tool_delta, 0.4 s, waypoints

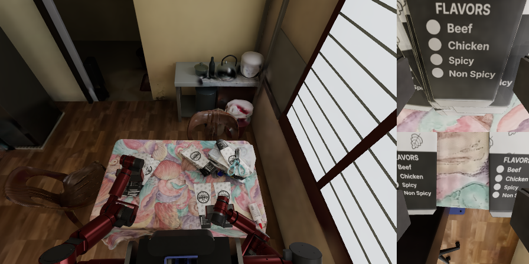R 133 1181 355, 0 100 3, 100 0 7, 73. L -398 1204 568, -3 100 -3, 100 3 4, 73. Camera 1258, 2 76 64, 100 -2 0

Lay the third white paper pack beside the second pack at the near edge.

R500500500500500500499 L500499511500500501499
